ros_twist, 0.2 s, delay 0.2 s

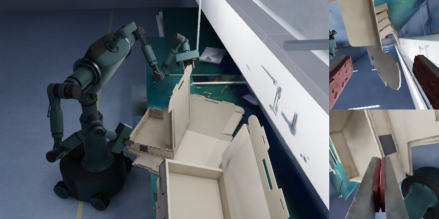R 294 -302 161, 28 66 -70, -28 -64 -71, 0. L 453 246 374, 37 -90 -23, 92 31 24, 54. Camera 910 -1477 1277, -28 78 -56, 94 34 0

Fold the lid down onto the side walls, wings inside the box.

right_twist: {linear: {x: -0.012, y: -0.005, z: 0.000}, angular: {x: -0.02, y: 0.04, z: 0.00}}
right_gripper: {position: 0.000}
left_twist: {linear: {x: 0.006, y: 0.005, z: 0.021}, angular: {x: -0.03, y: 0.07, z: 0.02}}
left_gripper: {position: 0.060}
